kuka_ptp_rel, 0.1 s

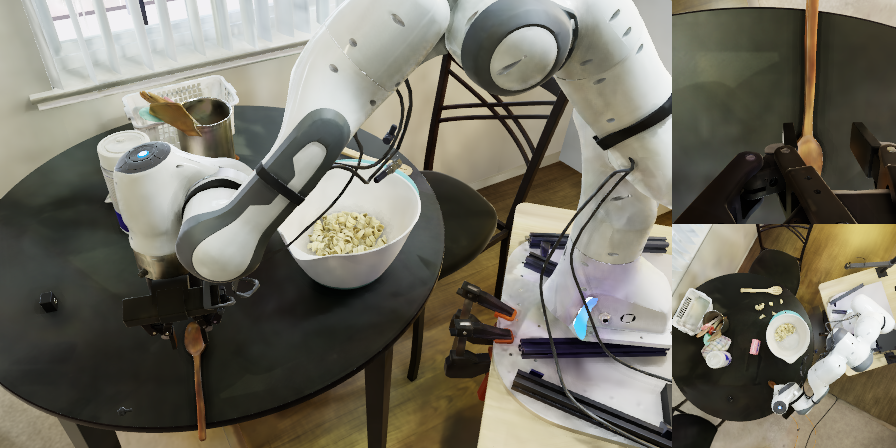R joints 32 39 -4 -96 4 136 84, 599 322 108, -1 1 -100, 84 54 -1, 44. Camera 185 801 839, 25 -72 -64, -95 -32 0

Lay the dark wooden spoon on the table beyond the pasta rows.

PTP_REL {A1 -0.18, A2 0.00, A3 0.21, A4 -0.01, A5 -0.30, A6 0.04, A7 0.11}
GRIP(43.7)
